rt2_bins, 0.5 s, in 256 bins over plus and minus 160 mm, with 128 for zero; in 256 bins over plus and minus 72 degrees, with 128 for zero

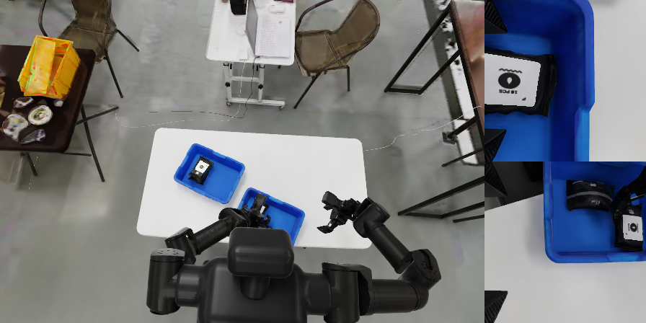R 308 -325 135, -2 41 -91, 92 -35 -18, 104. L 351 -34 18, 41 -15 -90, -36 -93 -1, 104. Camera 23 33 1507, 37 2 -93, 6 -100 1

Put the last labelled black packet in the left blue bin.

0 128 128 128 128 128 128 0 128 129 128 127 128 127 113
